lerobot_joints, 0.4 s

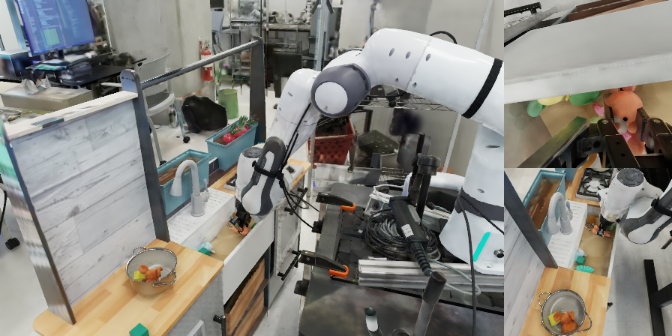R joints -8 76 -8 -87 7 174 4, 628 -193 -71, 16 -16 -98, 35 93 -9, 23. Camera 256 766 715, 30 -83 -47, -94 -33 0
{"j1.pos": -7.9, "j2.pos": 75.7, "j3.pos": -8.0, "j4.pos": -86.9, "j5.pos": 6.7, "j6.pos": 173.8, "j7.pos": 4.5, "grip.pos": 26}

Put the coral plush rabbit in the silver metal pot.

{"j1.pos": -6.6, "j2.pos": 70.3, "j3.pos": -8.4, "j4.pos": -91.4, "j5.pos": 6.6, "j6.pos": 172.8, "j7.pos": 5.1, "grip.pos": 0}
